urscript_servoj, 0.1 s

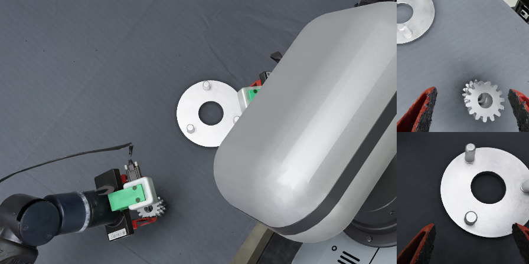R joints -18 131 -25 -93 -78 53, 216 -110 62, 46 47 -75, 72 -70 0, 63. L joints -20 135 -62 -13 64 65, 278 135 101, -41 -48 -78, -78 63 2, 63. Camera 170 125 958, 11 -16 -98, -82 -57 0
servoj([-0.3207, 2.2826, -0.4405, -1.6287, -1.3681, 0.9228]) # right
rq_move(65) # right
servoj([-0.3442, 2.3525, -1.0774, -0.2249, 1.1215, 1.1289]) # left
rq_move(65) # left

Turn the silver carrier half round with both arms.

rq_move(60) # right
servoj([-0.3811, 2.6089, -1.2708, -0.2943, 1.1877, 1.2138]) # left
rq_move(63) # left
